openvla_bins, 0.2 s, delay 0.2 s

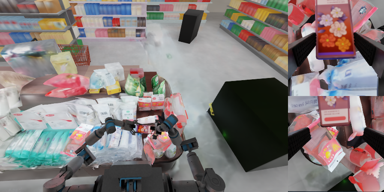R 86 293 1113, -11 28 95, 17 -94 30, 92. L -30 302 1171, 63 35 69, -16 93 -32, 68. Camera 1520, 1 -70 -72

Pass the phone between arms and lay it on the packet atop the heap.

128 128 128 128 128 128 254 118 126 122 125 126 126 72
